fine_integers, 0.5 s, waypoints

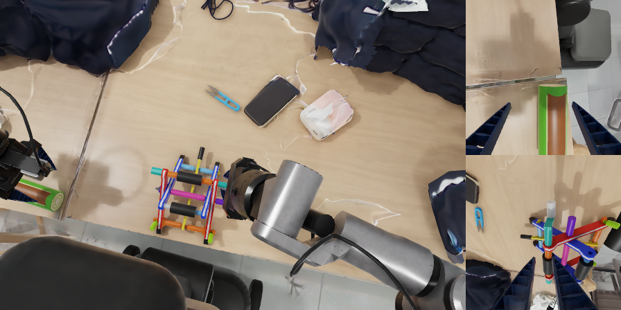R 284 -76 171, 17 38 -91, -98 -5 -20, 23. L 179 374 81, -25 -36 -90, -97 3 25, 87. Camera 189 -120 911, 21 6 -98, 26 -97 0
28404,-7612,17074,-20125,18484,1882,2346,17860,37358,8061,19201,-18956,1039,8694

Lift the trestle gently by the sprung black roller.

28384,-7609,17022,-20158,18518,1885,2430,14694,42241,7799,18993,-19236,635,8820
